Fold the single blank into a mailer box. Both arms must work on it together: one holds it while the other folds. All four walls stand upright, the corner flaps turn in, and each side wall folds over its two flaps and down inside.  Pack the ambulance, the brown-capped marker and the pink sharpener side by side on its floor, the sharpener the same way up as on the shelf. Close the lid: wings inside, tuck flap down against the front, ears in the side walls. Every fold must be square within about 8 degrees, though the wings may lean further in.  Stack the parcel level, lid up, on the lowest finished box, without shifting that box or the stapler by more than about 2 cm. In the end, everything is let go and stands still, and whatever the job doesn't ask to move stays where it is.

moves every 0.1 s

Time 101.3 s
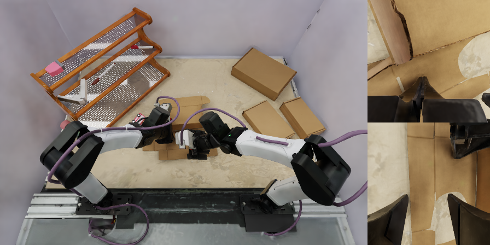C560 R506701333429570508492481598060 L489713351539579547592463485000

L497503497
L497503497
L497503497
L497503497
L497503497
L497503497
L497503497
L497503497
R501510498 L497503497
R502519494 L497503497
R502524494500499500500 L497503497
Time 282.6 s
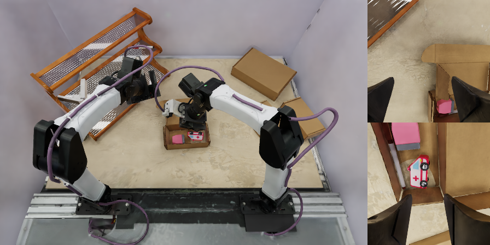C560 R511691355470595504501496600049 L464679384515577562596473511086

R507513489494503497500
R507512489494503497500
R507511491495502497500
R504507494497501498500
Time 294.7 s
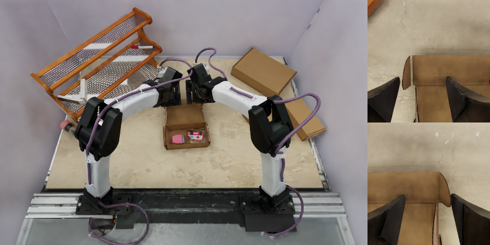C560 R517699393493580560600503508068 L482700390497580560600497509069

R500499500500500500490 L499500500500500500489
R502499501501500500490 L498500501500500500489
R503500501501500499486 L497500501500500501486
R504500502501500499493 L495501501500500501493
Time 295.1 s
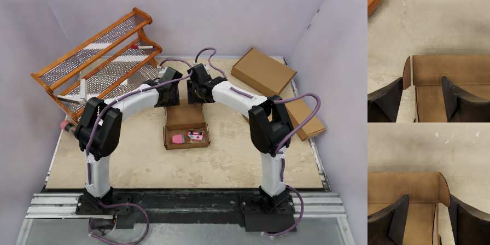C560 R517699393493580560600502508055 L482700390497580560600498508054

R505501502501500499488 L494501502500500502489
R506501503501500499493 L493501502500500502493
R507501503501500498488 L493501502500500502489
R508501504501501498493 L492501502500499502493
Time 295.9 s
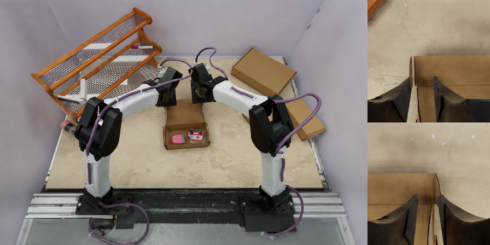C560 R519699394494579560600500509029 L481700391496580560600499507028

R508501504500501498487 L490502502500499503487
R508502503500501498491 L490502502499499503492
R508503503500501498487 L490502502499499503487
R508503503500501498492 L490502502499499502492
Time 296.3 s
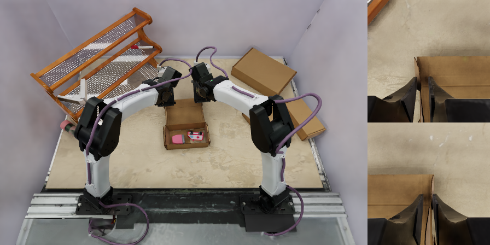C560 R520698394495579561600500509014 L480700391495580560600501507014

R508503503500501498485 L490502502500499502484
R508503503500501498489 L491503501500499502489
R507503502500501499495 L493503501500499501495
R501503501 L497502501
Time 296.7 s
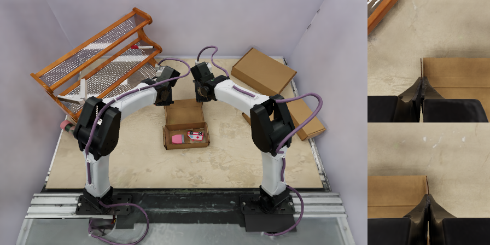C560 R522699395497579561600497508000 L478700391493580559600503508001

R500503500 L497502501
R500503500 L498502501
R500503500 L499502500
R500503500
R500503500
R500503500
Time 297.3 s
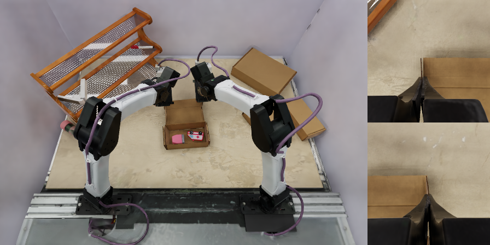C560 R522698395497579561600497508000 L478701391493580560600503508001

R500503500
R500503500
R500502500
hold
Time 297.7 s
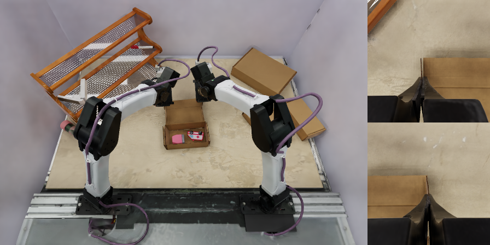C560 R522699395497579561600498508000 L478701391493580560600503508001

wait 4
R500501500500500498500
R500501500500500496500
R499500500500500495500
R499498500501500493500
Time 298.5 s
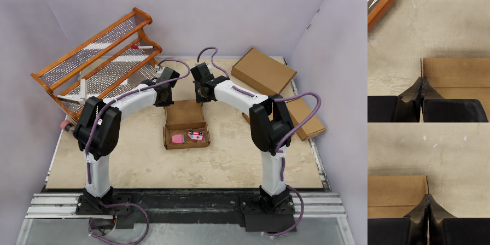C560 R522700395497580560600497509000 L478701391493580560600502508001

R500496501501501494500
R502495501502501494500
R502494501502502496500
R502494501501501496500
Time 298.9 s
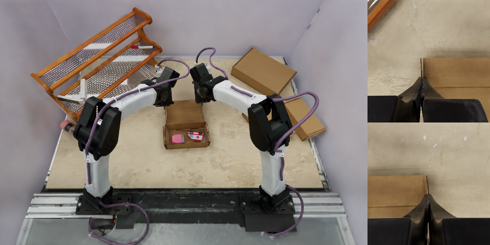C560 R522701395499580560599495509000 L478701391493580560600502509001

R502494501501502496500
R502494501501501497500
R503496501501501498500
R503498501
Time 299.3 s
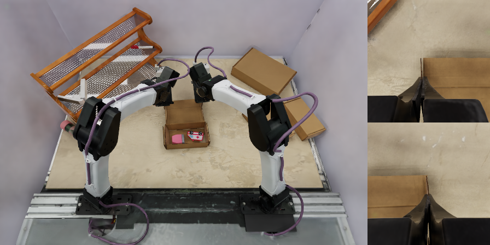C560 R522700395501580561599493509000 L478700391493580560600502508001

R502498501
R501498501
R501498501
hold
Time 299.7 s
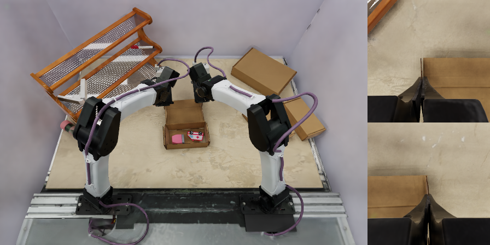C560 R522700395501579561599492509000 L478700391493580560600502508001

hold
hold
R500499500500500500514 L499500500499500501514
R500499500500500500512 L499500500499500501512
R500499500500500500511 L499500500499500501510
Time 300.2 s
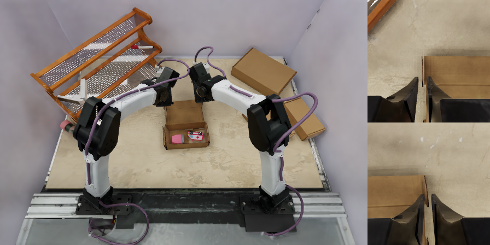C560 R522699395502579561599491508013 L477701391493580559600503508012

R498500499
R497500499 L501499503
R497500499 L501499503
R497500499499499501516 L502499503501500499516
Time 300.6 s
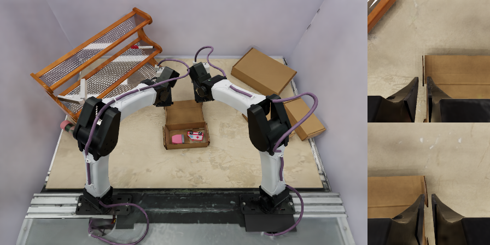C560 R522699395503579562599491508015 L477700391493580559600503508014

R498501498499499501516 L501500503501500500516
R498502498499499501511 L501500502501500500512
R498502498 L501500502
R498502498 L501501502
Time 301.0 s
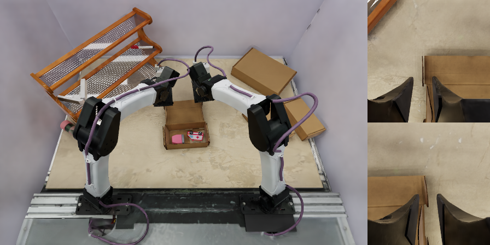C560 R522699395502579561599491508028 L477700391493580559600503508028

R498502499 L500501502
R499502499 L500501502
hold
R500493498500500502500 L501492501501500499500
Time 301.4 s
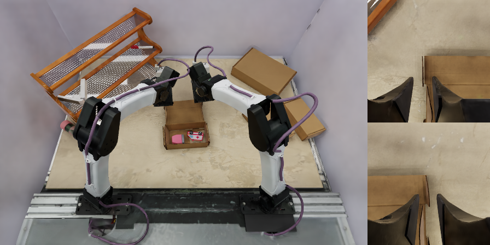C560 R522699395501579561599492508028 L477700391493580559600503508028

R501485497500500504500 L501484499
R501476496500500505500 L501476498500500498500
R502468496500501506500 L500470495500500497500
R503459497501502508500 L498467492
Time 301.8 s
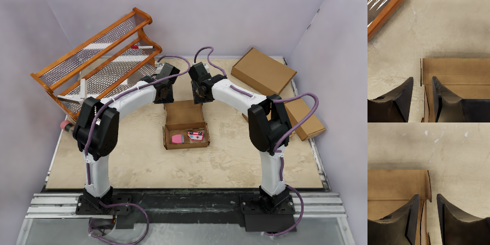C560 R521699393499581558599493510028 L478696392494579561600502508028

R503451500503502509500 L499466489499500497500
R503457501504502508500 L499475490498500497500
R503467501504502506500 L499485490497500498500
R502478500503502504500 L499495489496500498500
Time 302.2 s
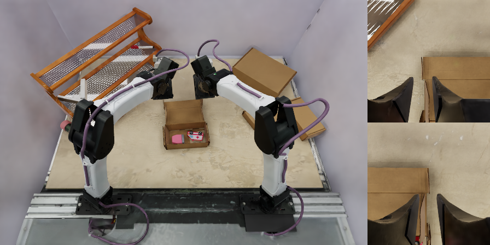C560 R521691393495581559599499510028 L478688392495578562600500508028

R502484500502502503500 L499499489496501499500
R503484501502502503500 L500498491497501498500
R502484501502502503500 L500497492497500498500
R502484502503502503500 L500497493
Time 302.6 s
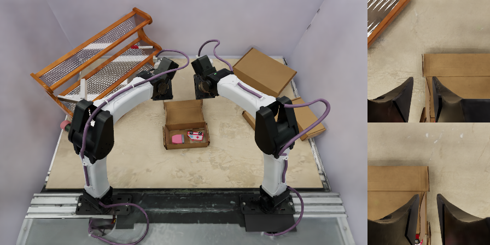C560 R522690393495581558600500509028 L478689391495580560600500508028

R501485503503502502500 L500497495
R500489503503501502500 L500498497
R500496502 L501499499
R501502501 L500500501
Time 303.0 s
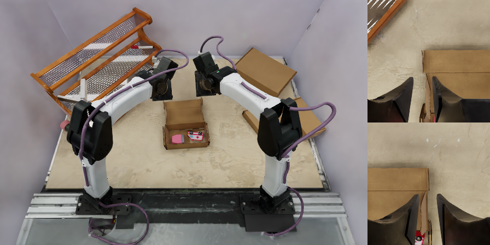C560 R522686393494579561600502508028 L478688389496580559600499508028

R501505500 L500500501
R501505500
R500505500
R500505500
R500505500
R500505500
R500505500
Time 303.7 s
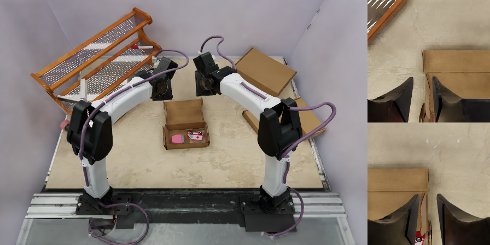C560 R522686394493579561600502508028 L478688389496580559600499508028

R501504499
R501504499
R500503499
R500502500
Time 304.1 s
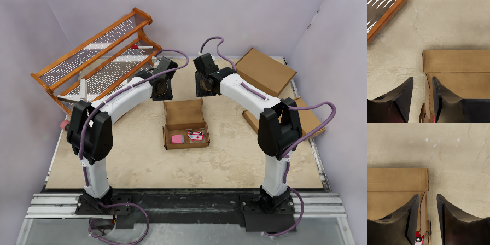C560 R522687393494579561600502508028 L478688389496580559600499508028

hold
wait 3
R506498498500496502509 L496497487503503501500
R511496496500491506509 L492492473506505501500
R516494494501488508507 L489488463508506501500
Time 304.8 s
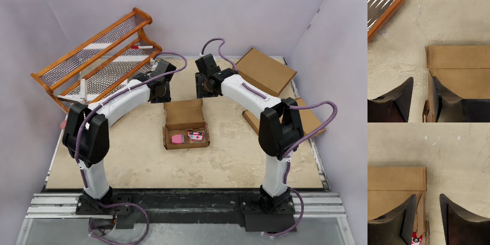C560 R523688393492580560600503509036 L476688387496580559600499508028

R517485493503485511510 L489482461511507501494
R512475496506483514510 L495479464514509501494
R506474496506482514507 L496485466513509501495
R506477495506481514510 L497494464512506502500
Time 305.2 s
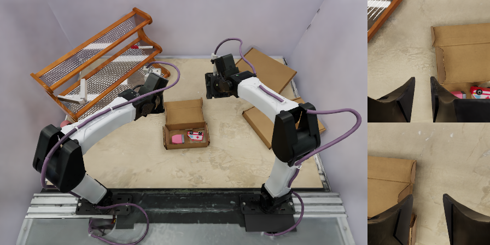C560 R532686391478578559597513519047 L472681372501574568600498500022

R507481493505480514510 L499499463513504503500
R506485491504480513507 L501503467513502503500
R505484492505480513510 L504509466514499502500
R503484491505479514509 L506511468515495501500
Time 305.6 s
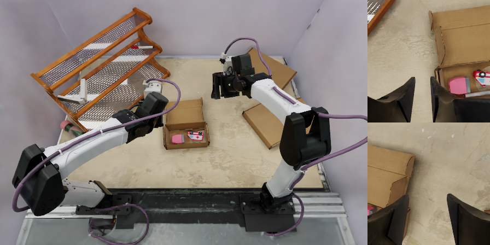C560 R538684390462574556592523531061 L472681359503566575600501495022

R501485490505480514507 L508514468516493500500
R500487490503481514507 L509516467516491500506
R497489490502482514507 L507516468517489499506
R495490489501483514505 L505515469518488499505
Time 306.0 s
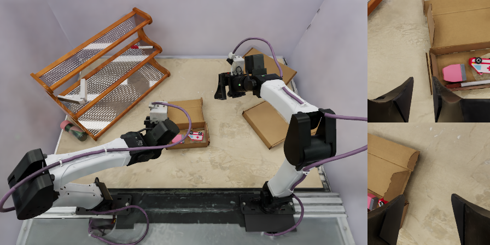C560 R541683389448568551585533542071 L477685346501556583600503497027

R494494489495485516500 L504518474517487498500
R493498488489487517500 L504522480516487499500
R493502488483488519505 L504529495512489500500
R492505488480489520505 L503534507509491501500
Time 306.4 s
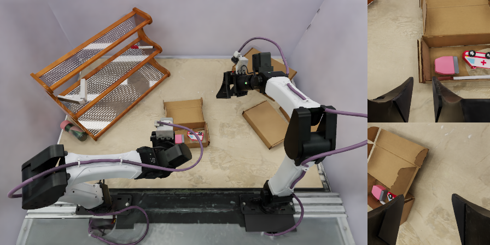C560 R542682388436564542576547545073 L482691340496546589600502504028

R491505486478490520506 L498524510506494500500
R490505483478490521500 L498514508505496500500
R489503484477490521500 L495506504504497500500
R489503483477490522500 L494505503503497501500
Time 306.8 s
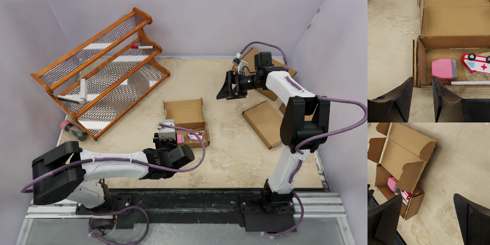C560 R542685388426561529567563539077 L484694342495544590600499506028

R489503484477491522505 L492507501502498503500
R490503483477491523505 L491507501502498503500
R490501483476492523506 L492508500502498504500
R491499484477492523500 L493507500501499504500
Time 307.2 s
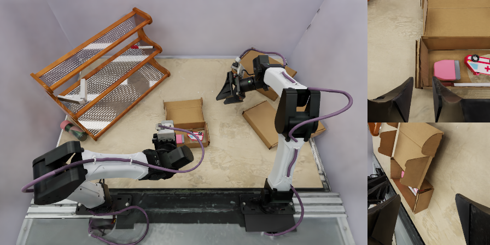C560 R541690387415552512553581526083 L482695342493542590600500507028

R491498483476493524500 L497504500
R491496483476493524500
R489499483478495522500
R488500484482496519500
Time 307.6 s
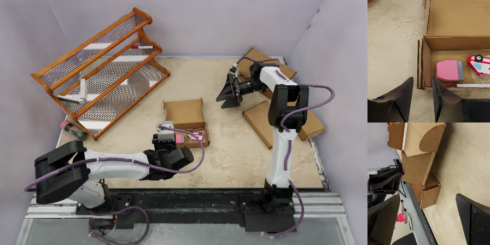C560 R540695385408540498540591513084 L482696342492542591600501508028

R490497484486498516500
R489494489491499513500
R489493493495500511500
R488495495496500509500
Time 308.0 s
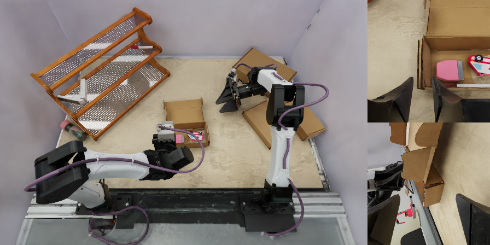C560 R539697383406535495534594508084 L482696342492542591600501508028

R488498495496500508500
R489501494495501508500
R488502493495501507500
R487502493494501507500
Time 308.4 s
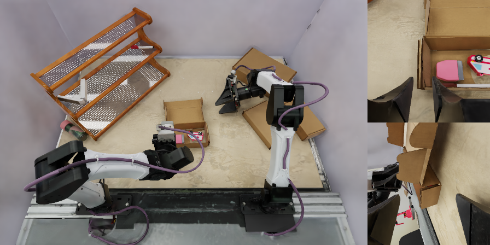C560 R538700382406534495534594508084 L482696342492542591600501508028

R488497495495500507500
R489492496496500507500
R491490496496500507500
R492490496496500507500
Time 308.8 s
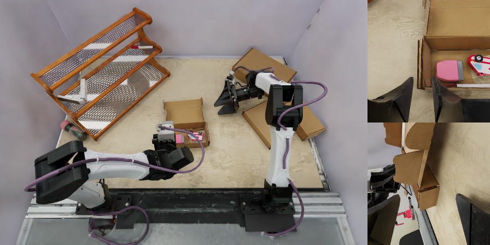C560 R538701382406534495534594508084 L482696342492542591600501508028

R492490495495500507500
R492490495495500507500
R493491495495500507500
R494493496496500505500
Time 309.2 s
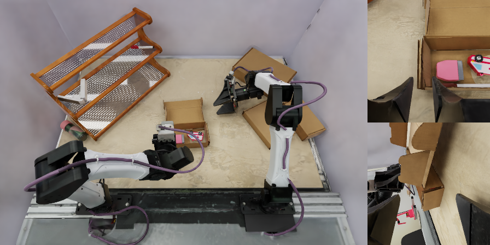C560 R536699382405531495531595507084 L482696342492542591600501508028

R497496497497501504500
hold
hold
R501503499
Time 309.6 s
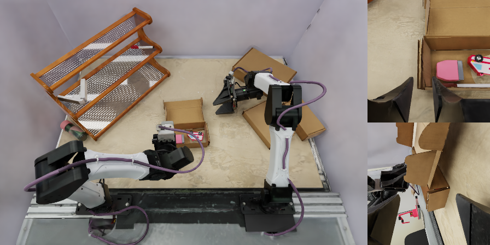C560 R535697381404527495527596504084 L482696342492542591600501508028

R501503500
R501503500
R501502501
R501501501
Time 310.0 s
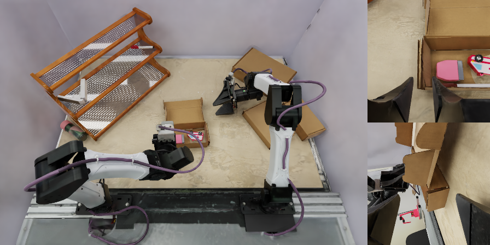C560 R535698381404527495527596503084 L482696342492542591600501508028

hold
hold
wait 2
L499505503
L499509506
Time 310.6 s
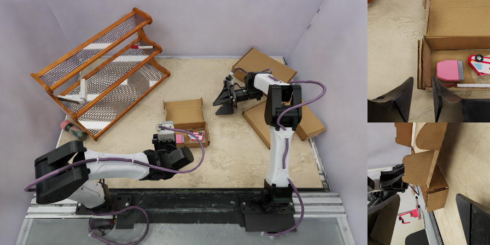C560 R535698381404527495527596504084 L482696342492542591600502508028

L499512507
L501511506
L503510506
L504509506
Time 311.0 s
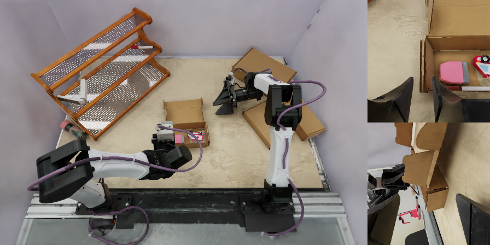C560 R535698381404527495527596504084 L480698344491542591600503508028

L503510507
L502511507
L503511506
L503509505
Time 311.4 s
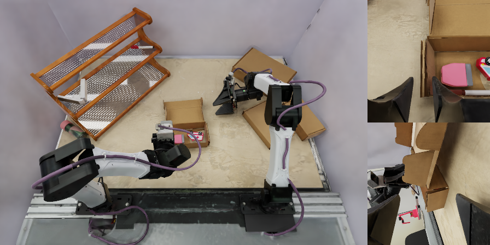C560 R535698381404527495527596504084 L480701345491542590600503508028

L504506503
L504504502
L504503502500500498472
L503503502500500498472
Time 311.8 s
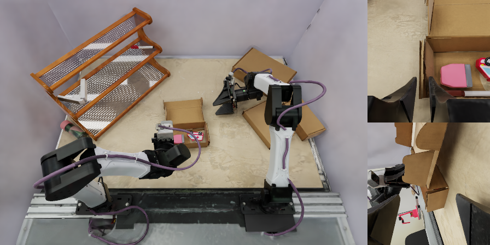C560 R535698381404527495527596504084 L480701346492541591600502508013

L503504501500500498483
L502504501500500499494
L501504501500500499494
L501503500499500499494
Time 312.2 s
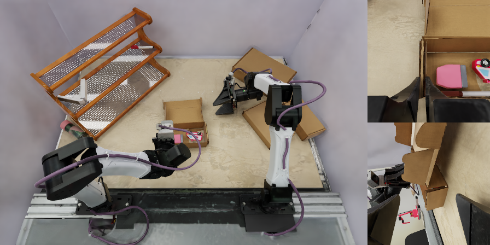C560 R535698381404527495527596504084 L481701346492541591600502508008

L500504499
L500503499
L500504499
L500503499
L500503499
L500503499
L500503499
L500503499
L500503499
L500503499
L500503499
L500503499
R490500500 L500503499
R479501499 L500503499
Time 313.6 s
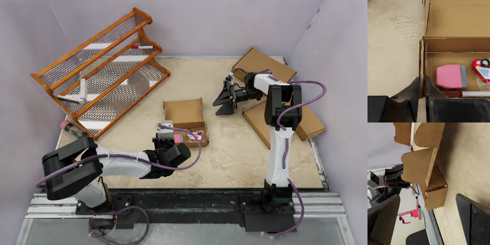C560 R535699381404528495528596502084 L481701347492541591600501508008

R471501499 L500503499
R464499502503499500500 L500503499
R463497507505499500500 L500503499
R465497510506501501500 L500503499
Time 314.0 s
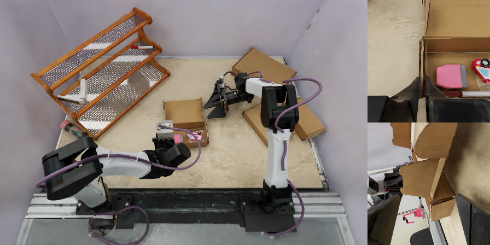C560 R524700378404528492528596500084 L481701347492541591600501508008

R467499509505502501500 L500503499
R467499509505502501500 L500503499
R476497512506502501500 L500503499
R486496513506501501500 L500503498
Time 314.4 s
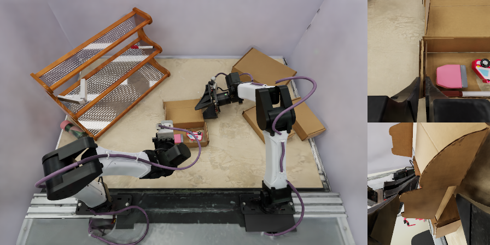C560 R516701377404528491529596499084 L481701347492541591600501508008

R495489512507501501500 L500503498
R499482511507501501500 L500503498
R500476511509500501500 L500503498
R500470511510500501500 L500503498
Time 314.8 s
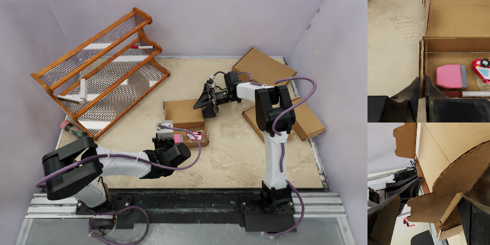C560 R514698377404528492528596500084 L481701347492541591600501508008

R500468511510500501500 L500503498
R500469511510499501500 L500503498
R500471508513498502500 L500503498
R500472506516497503500 L500503498
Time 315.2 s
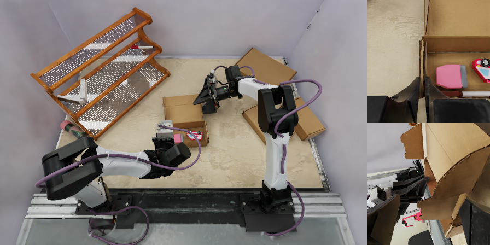C560 R514692378405529492529596504084 L481701347492541591600501509007

R501473501522495504500 L500503498
R502472498527494505500 L500503498
R502474495530493507500 L500503498
R502478491531492507500 L499503498
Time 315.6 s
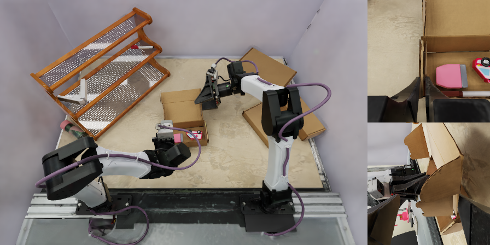C560 R515685377404528494526594523084 L481701347492541591600500509007

R502482490532492508500 L499503499
R502484489533491509500 L499503499
R501484488534491510500 L499503499
R501483488535491511500 L499503499
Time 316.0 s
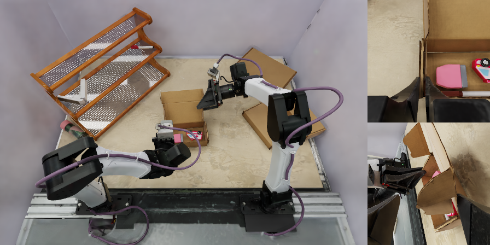C560 R516683373404527495523587543084 L481701347492541591600500509008

R500483488535491512500 L499503499
R500482488535490512500 L499503498
R500483488536490511500 L499503499
R500485487536490510500 L499503499
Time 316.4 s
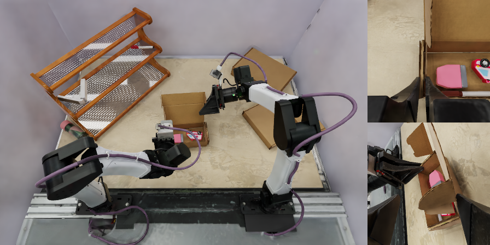C560 R517681368403524495515574565084 L481701347492541591600500509008

R500488485535490509500 L499503499
R499489485535490508500 L499503498
R499492485535490507500 L499503498
R500494485535491506500 L499503498
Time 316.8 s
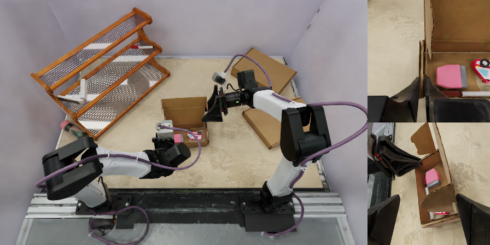C560 R519679361403522496508552585084 L481701347492541591600500509008

R499496484535491505500 L499503499
R498498485534490505500 L499503498
R498500486533491504500 L499503498
R498502489531491503500 L499503499
